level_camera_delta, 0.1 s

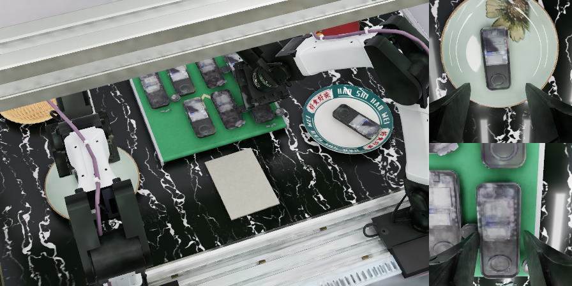R 96 1149 995, -19 82 54, 94 -1 34, 46. L -254 1081 773, -19 83 53, 94 0 34, 64. Camera 1198, 0 80 61, 100 0 0

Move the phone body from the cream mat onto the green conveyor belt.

R501502507500500501455 L500500500500500500501
